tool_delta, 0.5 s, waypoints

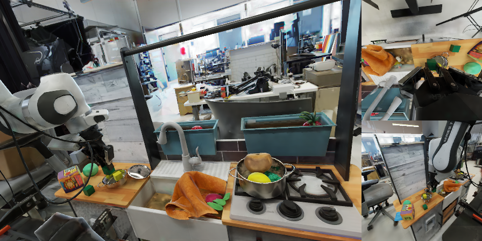R -340 307 562, 8 99 10, -91 3 42, 29. Camera 537, -6 31 95, 98 20 0

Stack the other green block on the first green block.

R533606503497495510471
